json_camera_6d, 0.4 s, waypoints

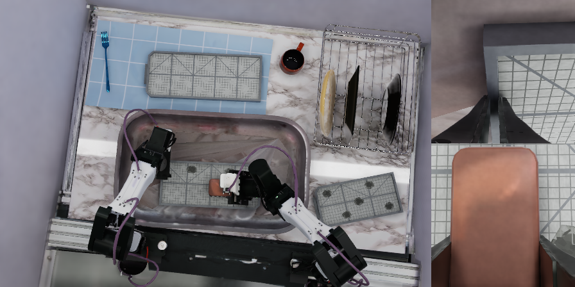R 40 143 1452, -83 4 56, 5 -99 14, 52. L -176 100 1479, 4 8 100, 100 5 -4, 7. Camera 1505, 0 -14 -99
{"right": {"position": [0.040, 0.143, 1.452], "rotation": [-0.559, -0.145, -0.816, 0.050, -0.989, 0.142], "gripper": 0.052}, "left": {"position": [-0.176, 0.100, 1.479], "rotation": [0.050, -0.996, 0.079, 0.998, 0.047, -0.042], "gripper": 0.007}}

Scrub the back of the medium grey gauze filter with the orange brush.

{"right": {"position": [0.033, 0.135, 1.458], "rotation": [-0.588, -0.163, -0.792, 0.040, -0.984, 0.173], "gripper": 0.011}, "left": {"position": [-0.180, 0.099, 1.489], "rotation": [0.043, -0.997, 0.066, 0.999, 0.041, -0.025], "gripper": 0.000}}
